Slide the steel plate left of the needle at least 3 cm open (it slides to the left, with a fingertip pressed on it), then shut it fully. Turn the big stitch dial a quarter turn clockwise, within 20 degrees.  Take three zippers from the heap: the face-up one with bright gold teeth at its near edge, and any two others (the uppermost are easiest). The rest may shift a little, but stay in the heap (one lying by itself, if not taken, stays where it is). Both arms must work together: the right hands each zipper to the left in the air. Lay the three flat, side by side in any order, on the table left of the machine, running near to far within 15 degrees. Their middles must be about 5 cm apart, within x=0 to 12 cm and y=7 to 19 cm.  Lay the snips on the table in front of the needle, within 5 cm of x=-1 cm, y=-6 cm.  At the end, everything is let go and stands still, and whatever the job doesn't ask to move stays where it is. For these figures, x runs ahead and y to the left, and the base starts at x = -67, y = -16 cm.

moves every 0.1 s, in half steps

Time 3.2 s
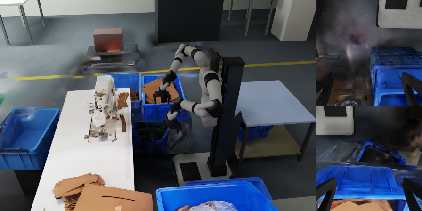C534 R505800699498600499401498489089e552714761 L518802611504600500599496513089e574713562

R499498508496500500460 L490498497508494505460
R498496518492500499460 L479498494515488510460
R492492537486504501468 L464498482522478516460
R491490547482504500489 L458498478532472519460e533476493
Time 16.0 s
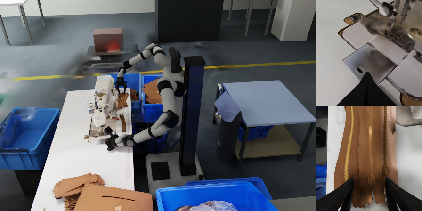C534 R422805743511580442401512497042e493717768 L409806597430547554561501579000e512731562

R498522496 L509506467
R498520498 L508506477
R500518498 L506506484
R502518500 L505506488
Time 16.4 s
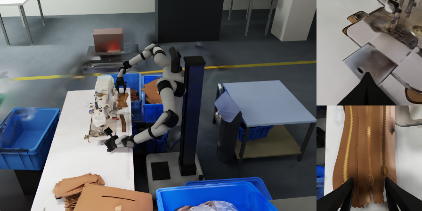C534 R422805743511580441401511497042e493717768 L409806595430547554561501579000e512730562

R502518500 L505506490
R504518500 L505506490
R502518500 L505506490
R502518500 L505506490
R504518500 L505506490
R502518500 L505506492
R504518500 L505506490
R504518500 L505506492
R502518500 L505506492
R504518500 L505506490
R504516500 L505506492
R502516500 L505506492
R504514500500500500495 L504506500498498496505
R504510500500502500495 L503506510
R504508500500502500490 L502504520
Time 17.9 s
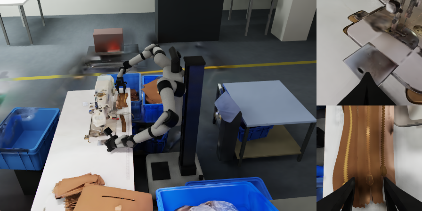C534 R422805743510580441401510497037e493717768 L408806595430548553560501580000e512730562

R506506501500500498490 L501504528
R506506501502500498490 L500504536
R506508501502500500490 L502504540
R506508503502502500490 L502504540
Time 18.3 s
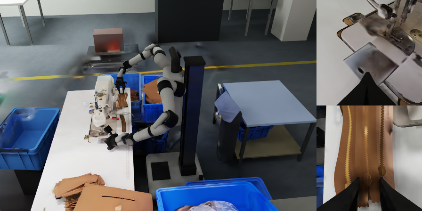C534 R422805743510580441401510497026e493717768 L408806599429548552560501580000e512731562

R504508502500502500490 L502504538
R504510502500502500495 L501504534
R504508500500500500495 L501504530
R504508500500500498495 L503504526
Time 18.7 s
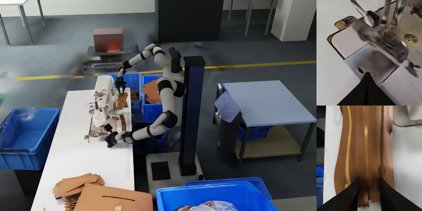C534 R422805743510580441401510497026e493717768 L407806604430548552560500580000e511732562

R504508500500500498505 L504504522
R504506500 L504504519
R504506500 L505504513
R504508500 L505504513
R504506500 L505504513
R504506500 L505504513
R504506500 L505504515
R504506500 L505504513
R504506500 L505504513
R504506500 L505504513
R504506500 L505504513
R504506500 L505504513
R504506500 L505504513
R504506500 L505504513
R504502500 L505490511500502498540
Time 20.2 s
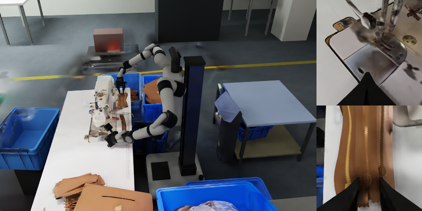C534 R422805743510580441401510497026e493717768 L407806605429548552559501580005e511731562

R506498501 L507478509500502498540
R506488501 L523454490502502500540
R508478503 L533434467500502500520
R512468497500502504500 L543426454477516506507
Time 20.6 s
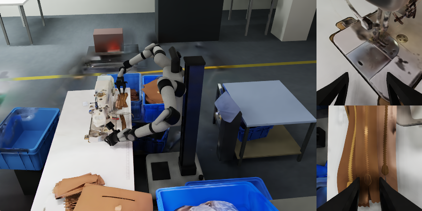C534 R424804743511580442401512497026e494715768 L413800601431551552561502579050e515723561

R515458489499502508500 L550428463459532512500
R518458480499502514500 L548446483446542513500
R520462476498500516500 L539462494440544514500
R527470469498500516500 L536470504438546514500
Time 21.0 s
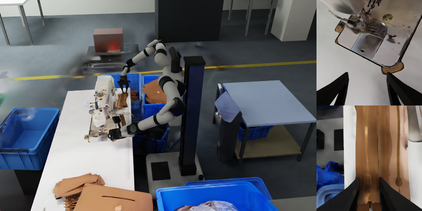C534 R430800738505581441400505498026e500708769 L422792597440565547578535552050e522709562

R524470462498498516500 L540472504439548512500
R517470453499494514500 L538472500439546512500
R511472449501494512500 L536472500439546512500
R506476440499492508500 L537474508442550512500
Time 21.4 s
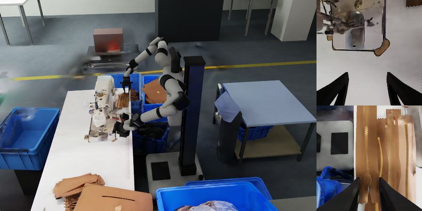C534 R435796728502580440400498494026e504704769 L429788596447578533583555502050e527702563

R502478436499490506500 L537476512444552513500
R501480434499490506500 L536482524451558511500
R501482426499490506500 L532484537457564510500
R501482428500490504500 L528486545461568508500
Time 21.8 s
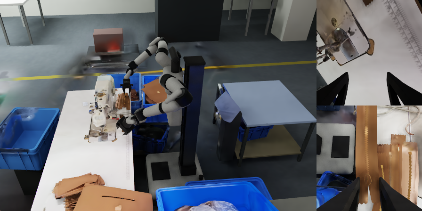C534 R436795717504581441401497488026e504703768 L435786600452584526571555455050e530697565

R501480428500488504500 L525484549463568508500
R501482428497488506500 L525488551465570509500
R501484426497490506500 L525490553465572509500
R499484428500490504500 L523488555465570509500
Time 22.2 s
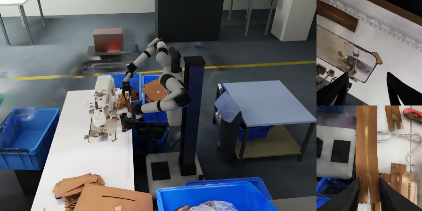C534 R438793703507581441402495481026e501705768 L440784608460588525534540415050e529698564

R497482425499488506500 L526488557465570509500
R493482427497486506500 L522488559465572509500
R489482429497486506500 L518490560465572509500
R488484437500488504500 L511490569469574511500e451516507
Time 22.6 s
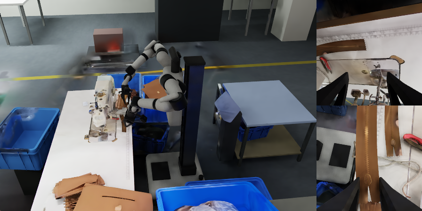C534 R438792689511581442404494474026e495710767 L445784618467592521486517402050e523703563

R484480438499488506500 L508490577471574511500e438514516
R485480446499488506500 L491480586468582517500
R487482450498488504500 L480474600474580519500
R486484460500492504500 L494492594477572510500
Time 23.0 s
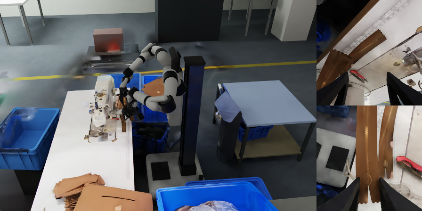C534 R437791678514580442406492467026e489714765 L444783632469594516438493422050e509709565

R486486464500492504500 L499496590479568508500
R487486475500494504500 L495494572483554508500e426514539
R488486479500494504500 L496494558485544507500e444492539
R489488485 L496490538489530507500
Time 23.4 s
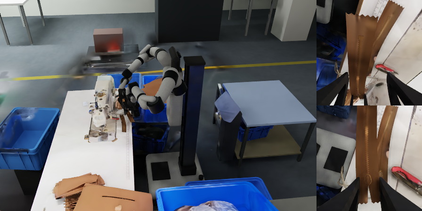C534 R436790672516580442408491463026e485717763 L444784647472595516413481455050e493714572

R489488489 L495488530493522505500
R490488495 L501504512496512502500
R490488499 L499512508e495474514
R492488501 L498526504e494474516
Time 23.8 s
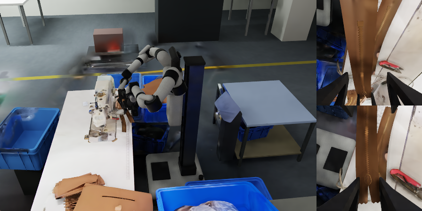C534 R435790671516580442408491462026e484717762 L444787649473595516410480461050e489714575

R492488499 L485520507
R494492499 L487514511
R498496500 L499516508
L500508504
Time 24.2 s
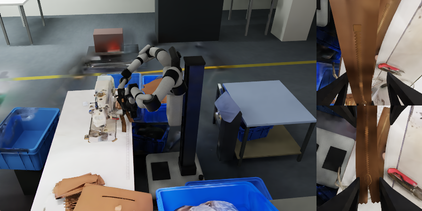C534 R434789671515580443408490462026e484717762 L441790650471595516410479462050e488714577

Le497486506
L502498502e499484506
L498492502
L500492504
